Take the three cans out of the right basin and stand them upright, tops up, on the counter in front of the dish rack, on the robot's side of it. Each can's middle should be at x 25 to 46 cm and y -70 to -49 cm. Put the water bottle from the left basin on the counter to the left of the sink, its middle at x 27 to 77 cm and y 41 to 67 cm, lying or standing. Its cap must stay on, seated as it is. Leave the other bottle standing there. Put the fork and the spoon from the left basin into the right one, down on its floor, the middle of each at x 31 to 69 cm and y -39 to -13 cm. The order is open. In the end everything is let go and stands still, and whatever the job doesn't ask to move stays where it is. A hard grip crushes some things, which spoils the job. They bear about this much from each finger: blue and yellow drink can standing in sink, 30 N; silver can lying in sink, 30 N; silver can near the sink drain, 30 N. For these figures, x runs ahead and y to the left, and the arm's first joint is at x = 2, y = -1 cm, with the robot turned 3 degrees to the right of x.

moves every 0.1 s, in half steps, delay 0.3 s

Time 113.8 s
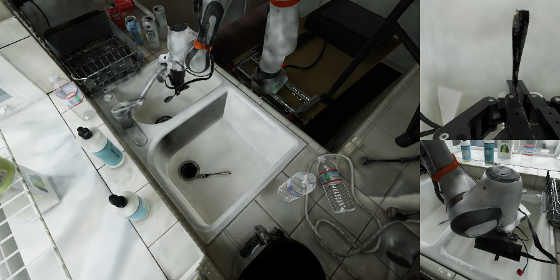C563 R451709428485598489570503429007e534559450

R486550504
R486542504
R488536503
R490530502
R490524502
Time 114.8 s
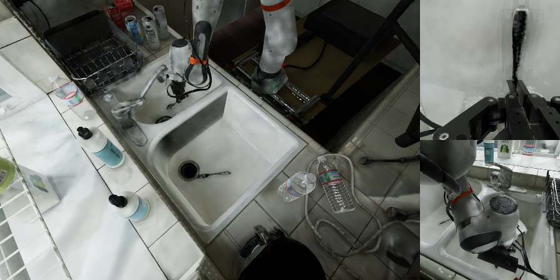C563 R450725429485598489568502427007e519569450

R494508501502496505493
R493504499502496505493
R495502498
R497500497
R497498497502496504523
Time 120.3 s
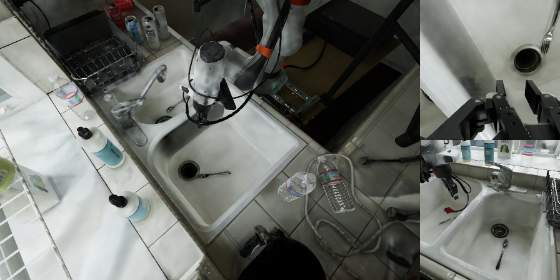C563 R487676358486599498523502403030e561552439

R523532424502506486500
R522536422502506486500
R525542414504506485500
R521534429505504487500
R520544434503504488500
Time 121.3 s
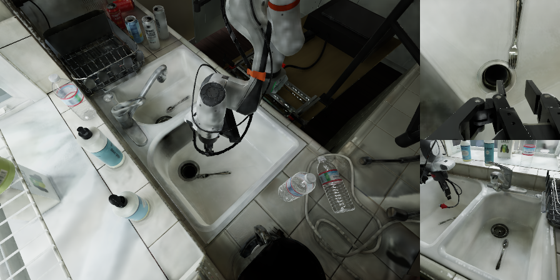C563 R495690335495600499516500401030e540561428

R512580459501504493500
R509564463499502494500
R508572470
R505576478
R505582482
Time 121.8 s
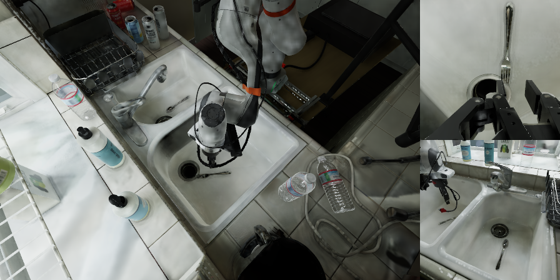C563 R499705329499600500514501401030e531569421

R506568484
R504562485
R502550486
R501544487
R499538487
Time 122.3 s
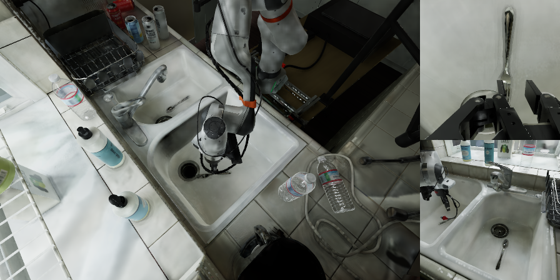C563 R501717329500600500514500401030e527576415

R499532487
R496526486
R496520486
R494518487
R494518487
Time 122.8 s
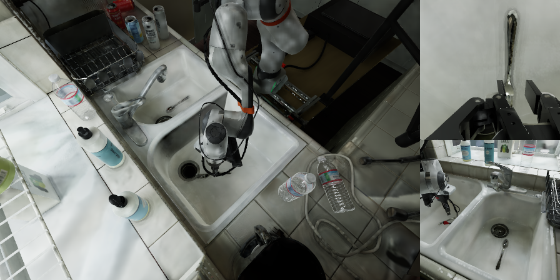C563 R503725329500600500514500401030e525580412

R494518487
R494514487
R494508487
R494504487
R494500487
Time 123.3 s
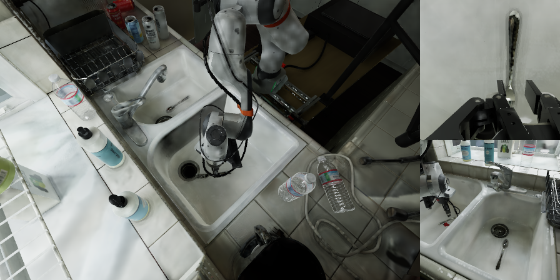C563 R503728329500600500514500401030e524582411

R495500489
R497500493
hold
hold
hold
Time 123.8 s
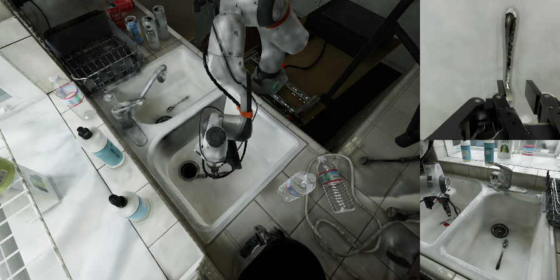C563 R502729327500600500514500401030e524583410

R500500504
R502498504
R502498504
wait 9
R504526500
R509556500
R508570499
R506576493
R498564486
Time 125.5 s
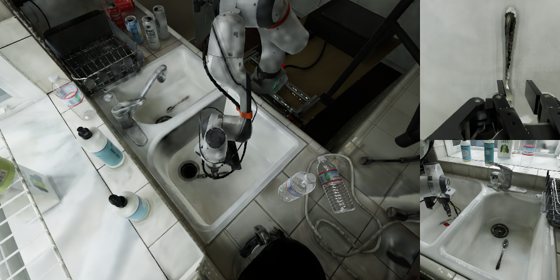C563 R503732329500600502514502401030e523585408

R493550484
R492536482495500502500
R492526482495500502500
R492518482495500502500
R493514484495500502500
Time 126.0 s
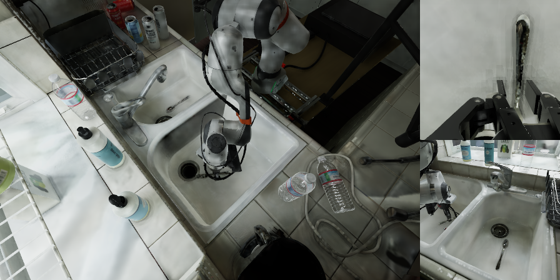C563 R504741330501600503514503401030e523589405

R493512485495500502500
R494512487495500502500
R494512487495500502500
R494512487495500502500
R495510489494500501470
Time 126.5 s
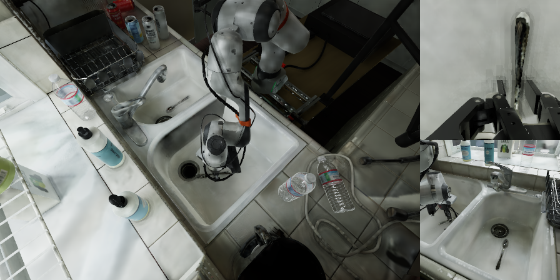C563 R504741329501600503514503401030e522591404

R499508492496500500470
R498504496497500499473
R499502498500500500482
R501502502500500500491
R501502502500500500491
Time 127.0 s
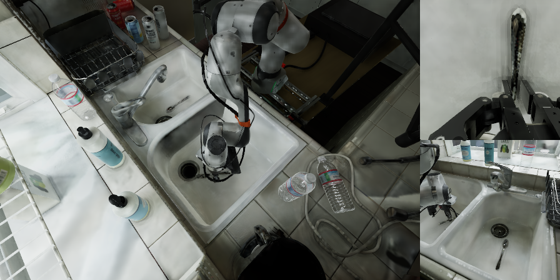C563 R503742327500600500514500401009e522591404

R501502502500500500491
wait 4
R502478504
R502456504
R505420522
R510386537
R522360567
R531348593
R531380589505498498491
R528416575507496497491
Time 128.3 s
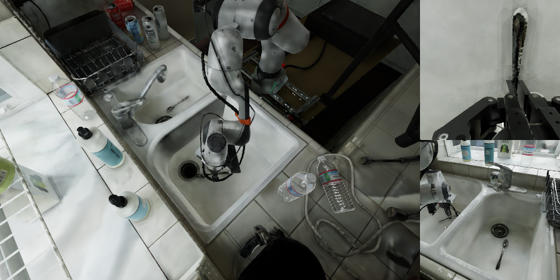C563 R502734327499600498513498401008e524586407

R526452556507496497491
R524472539506496495491
R522480529506496495491
R517480523505496496492
R513478518503496497491
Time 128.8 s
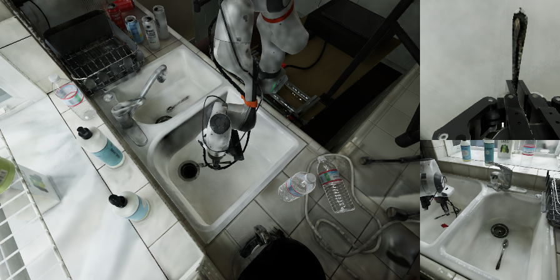C563 R504722335498600498512498401008e529574415

R506480513
R501488508
R500496504
hold
R501504497
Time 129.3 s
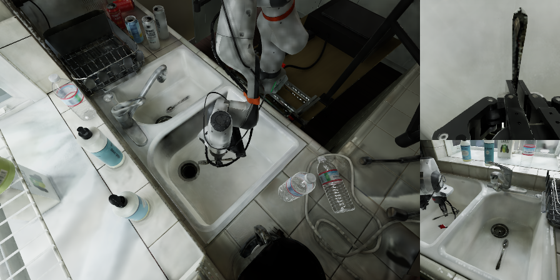C563 R506719338500600500514500401008e530572417

R500504496
R499504494
R499504494
R499504494
R499504494
R499504494
R499504494
R499504494
R499504494
R499504494
R499502494
R498502495
R498500496
hold
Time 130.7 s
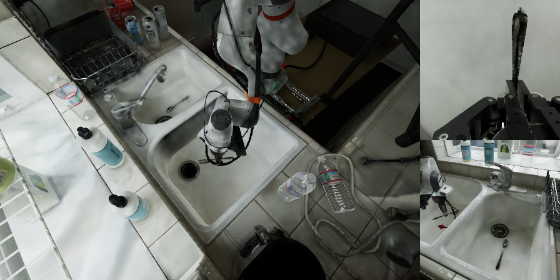C563 R506719339500600500514500401008e531571417

hold
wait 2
R494464520502496504492
R486428542503494507492
R478392567505490511492
R475366595508488514492
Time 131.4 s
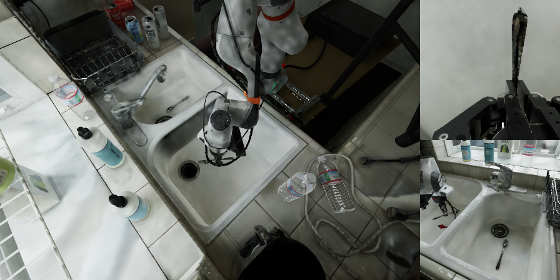C563 R506718338500600500514500401008e533569420

R484392591508490514492
R485392603510490513492
R487392611510488513492
R479386624510486513492
R472378633510484513492
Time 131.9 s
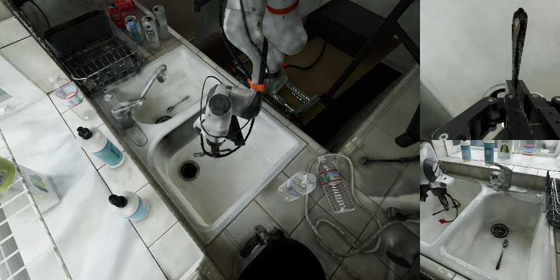C563 R501702345495600500520501402008e542561427

R482408611509488511492
R482414616509488511492
R479418624509486509492
R474426628508484507492
R468430629507486506492
